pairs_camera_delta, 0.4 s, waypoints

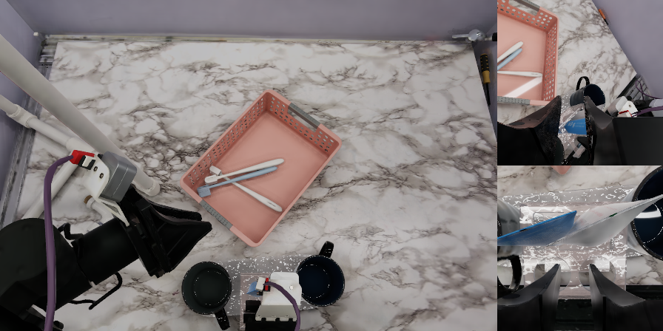R 34 259 615, 0 -41 91, 100 1 0, 30. L -74 75 472, 77 -46 44, 61 32 -73, 24. Camera 756, 0 -34 -94

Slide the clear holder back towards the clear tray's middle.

R: position x=+0 y=+2 z=+1 rotation rx=-0.6 ry=-0.1 rz=+0.0 grip=-1 | L: grip=+1
